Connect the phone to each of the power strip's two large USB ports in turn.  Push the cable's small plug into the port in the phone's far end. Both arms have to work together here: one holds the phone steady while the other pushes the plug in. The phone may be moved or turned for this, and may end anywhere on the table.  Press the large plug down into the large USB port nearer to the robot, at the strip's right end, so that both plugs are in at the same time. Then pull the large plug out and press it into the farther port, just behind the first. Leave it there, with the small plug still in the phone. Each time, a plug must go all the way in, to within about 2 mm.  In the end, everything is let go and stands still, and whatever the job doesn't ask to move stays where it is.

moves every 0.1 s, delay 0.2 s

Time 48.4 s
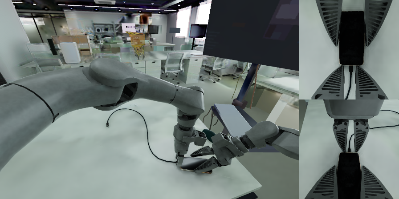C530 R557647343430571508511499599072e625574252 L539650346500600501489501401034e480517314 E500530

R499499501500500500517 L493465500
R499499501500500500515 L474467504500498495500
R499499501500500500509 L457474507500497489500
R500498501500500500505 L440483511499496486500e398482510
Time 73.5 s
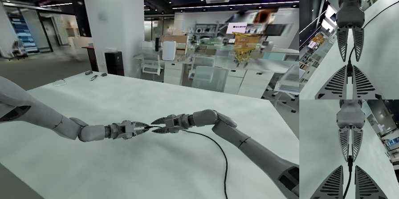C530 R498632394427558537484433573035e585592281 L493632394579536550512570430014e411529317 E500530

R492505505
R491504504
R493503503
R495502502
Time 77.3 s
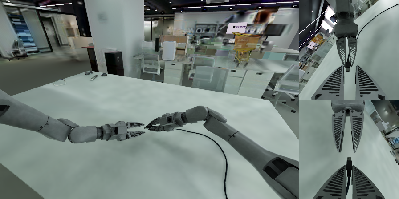C530 R493634397428559536483435574016e580591286 L485629388579536550512570430035e402526312 E500530

hold
hold
L499499502
hold
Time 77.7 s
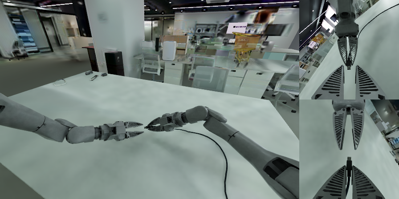C530 R493634397428559536483435574016e581591286 L484628388579536550512570430035e400525311 E500530

R522499506502499493490
R544498511505498486490
R554495515507498483490 L494498497
R554495514507498482490 L489495494
R554495514506497482490 L492492492497500498500e484499488
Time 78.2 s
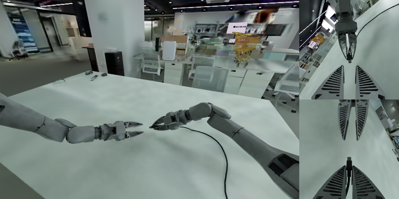C530 R504635400435566538474435571016e584588288 L483628388579536550512570430035e400525310 E500530

R553495514506497482490 L497490492494499496500e484500487
R554495515507498482490 L505494496492498494500
R554496514507498483490 L515496501491498493500
R554496513506497483490 L521498502490498494500
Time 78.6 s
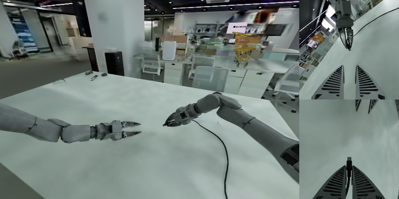C530 R526633405452577542456437564016e591581290 L481625386579537549515566427035e396524307 E500530

R554496513506497482490e518480503 L521500502489498494500
R554495513506498482490e518480502 L521499502490499494500
R556491516507498482490 L521500501490499494500
R554492515507498483490 L520500502490499494500
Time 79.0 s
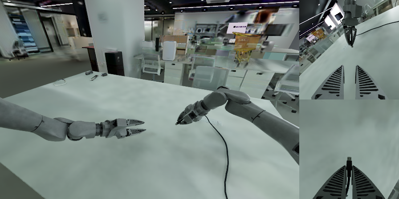C530 R550633411473583548438447557016e598575291 L489624388581537546524552418035e398525309 E500530

R553494514506497483490 L520500502490499494500
R553496513506497483490 L520500502490498495500e503505503
R553495513506498483490 L520500502490498495500e503505502
R553496512506498483490 L518503501489498494500
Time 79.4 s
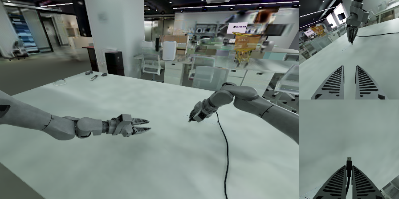C530 R570630416490583555426457551016e602570290 L496623389583536543529540413035e401526311 E500530

R553495513506498483490 L519503501489498494500
R553496513506498483490 L519502502490498495500
R553496512506498483490 L519502502490498495500
R553497512505498483490 L519502502490498495500
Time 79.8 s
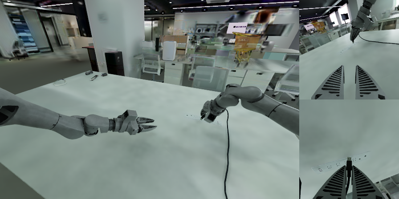C530 R591629422509578562416473546016e606568289 L503622391584535541534524409035e403528313 E500530

R553497512505498483490 L519502502490498495500
R553496512506498483490 L519502503489498495500
R553496512506498483490 L519502503489499495500
R532498507503499490490 L512503500494499497500e503508502
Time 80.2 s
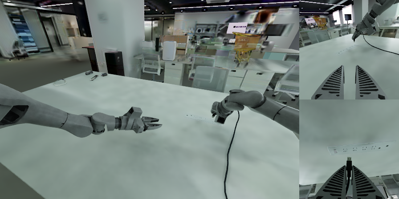C530 R616627428527566570409493541016e608567287 L512621393586534538539506408035e407529315 E500530

R510501501 L504504499e499506499
L499505498
L500503499
L500502499
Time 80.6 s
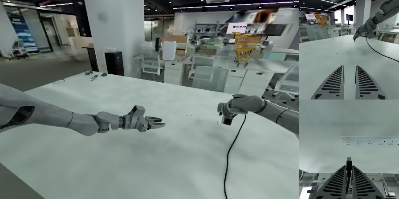C530 R624626429532562572409500540016e609567286 L515621393586534537540500408035e408531316 E500530

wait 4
R502512499
R503524499
R501528497
R499525498
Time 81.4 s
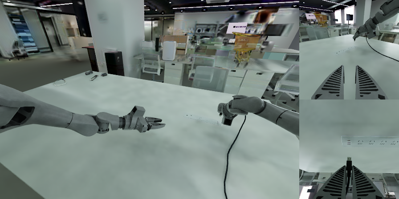C530 R625628429532561572408500540016e608567285 L515621393586534537540500408035e408531316 E500530

R499520499
R498517499
R498510499
R498505499
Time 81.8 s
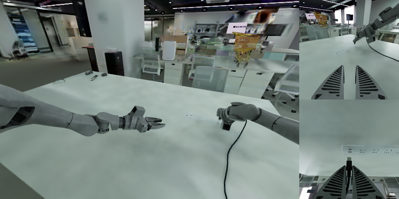C530 R625637429532561572408500540016e607570285 L515621393586534537540500408035e408531316 E500530

R498502499
R498502499
R499502500
hold
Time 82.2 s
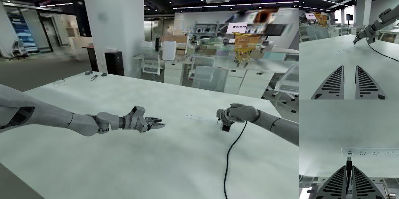C530 R625638429532562572408500540016e606571285 L515621393586534537540500408035e408531316 E500530

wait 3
R500502499
R500504499
R500505499
R500505499
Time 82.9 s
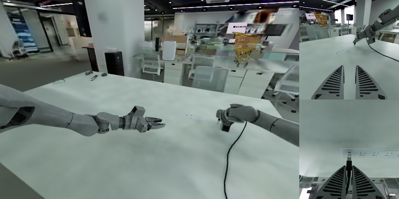C530 R625639429532562572408500540016e606571285 L515621393586534537540500408035e408531316 E500530

R500505499
R500505500
R500504500
R499503500
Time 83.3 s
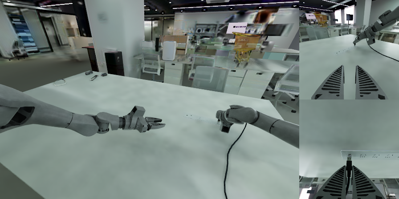C530 R625641429532562572408500540016e606572285 L515621393586534537540500408035e408531316 E500530

R499502500
hold
R501502499
R502502499
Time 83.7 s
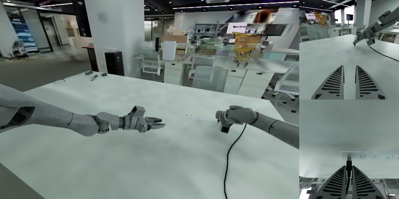C530 R625641429532562572408500540016e605572285 L515621393586534537540500408035e408531316 E500530

R501501499
R500501499
hold
R499501499
R500501500
R501502500
hold
R501501499
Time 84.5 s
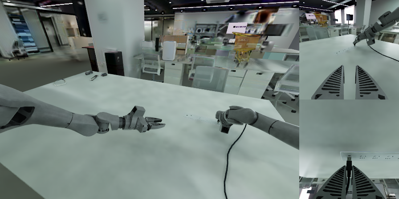C530 R625641429532562572408500540016e605572285 L515621393586534537540500408035e408531316 E500530

R500501499
hold
R500502499
R499503499
R499502499
hold
R500502499
R500502499
